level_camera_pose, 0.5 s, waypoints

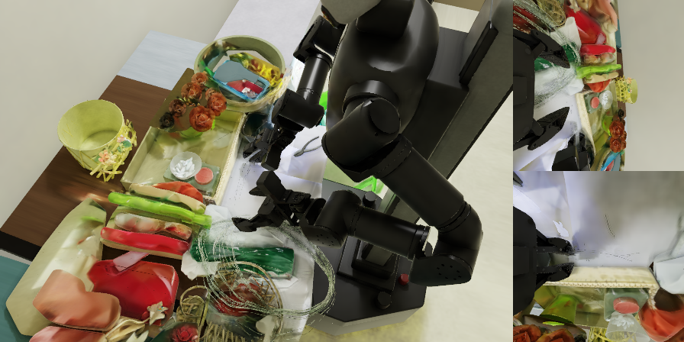R -31 1237 844, -51 85 14, -82 -53 22, 17. L -51 1091 577, -71 59 38, 48 1 87, 92. Camera 1264, 0 84 54, 100 0 0
R492809461449585514418447522017 L487773394429559538548501587092

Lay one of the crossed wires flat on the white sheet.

R498791458461591511412459524018
